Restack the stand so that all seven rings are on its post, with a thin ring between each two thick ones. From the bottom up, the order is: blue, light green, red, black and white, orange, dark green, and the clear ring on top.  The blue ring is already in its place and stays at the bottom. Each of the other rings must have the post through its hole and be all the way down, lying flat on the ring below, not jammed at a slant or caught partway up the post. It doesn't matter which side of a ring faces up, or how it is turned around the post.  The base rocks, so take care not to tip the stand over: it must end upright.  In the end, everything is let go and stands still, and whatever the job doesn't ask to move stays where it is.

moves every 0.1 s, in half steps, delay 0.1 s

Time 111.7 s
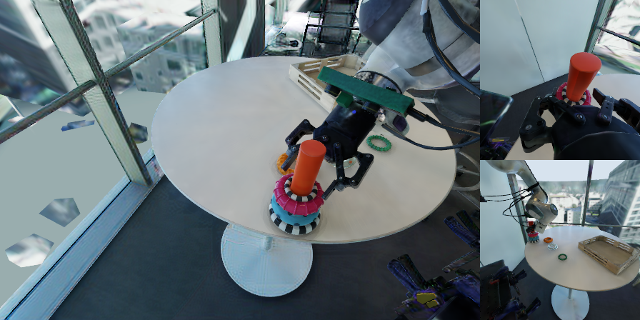C545 R525584316438558446434500575087e621461287

hold
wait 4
R521494517
R538488532
R556486551
R566482564
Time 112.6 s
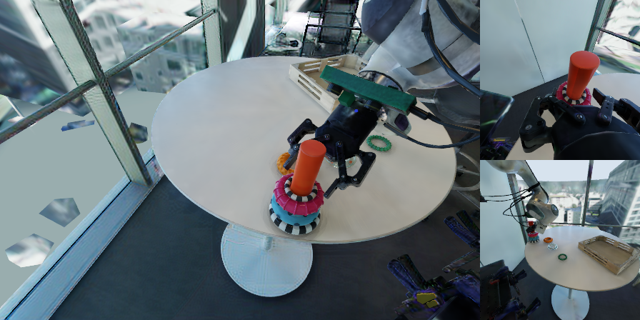C545 R528583319437556446436501576087e622461288

R558494575504500499500
R543506586504504497500
R530514578504504497500
R520532580502504498500
R514546583502504498500
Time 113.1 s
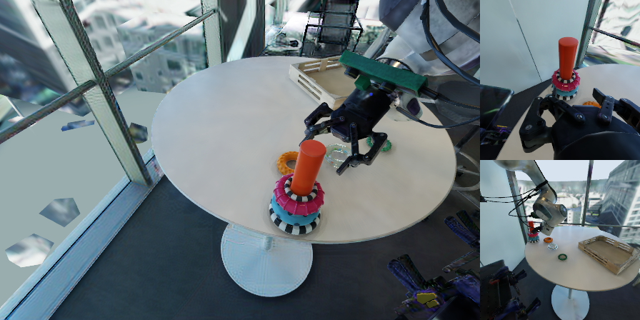C545 R536583333434556451441500580087e625463292

R513554585502506498500
R511562587502506498500
R510562581502506498500
R507560574
R503552564502504500500
